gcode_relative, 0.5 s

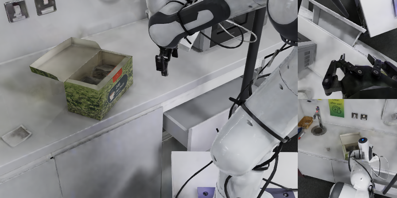R 412 173 145, 26 -13 -96, -88 39 -29, 87. Camera -651 217 784, 81 2 -59, 3 -100 0

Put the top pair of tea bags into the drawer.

G91 G1 X-5.9 Y116.7 Z8.6 A3.7 B6.9 C1.5 S87.0
